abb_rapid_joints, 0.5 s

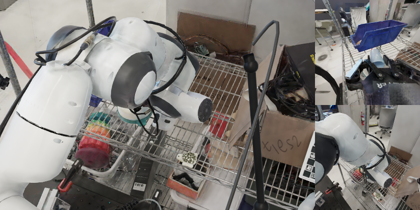R joints -7 49 2 -102 86 122 34, 665 124 86, 30 84 -46, 94 -34 -1, 54. Camera -176 -396 1079, 61 32 -73, 45 -89 -1
MoveAbsJ [-7.3,48.8,2.0,-102.2,86.1,121.8,33.7], vmax, fine, tool0;
g_MoveTo 53.7;

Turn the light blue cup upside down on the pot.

MoveAbsJ [-6.9,48.2,1.7,-102.8,86.0,122.3,33.9], vmax, fine, tool0;
g_MoveTo 66.4;
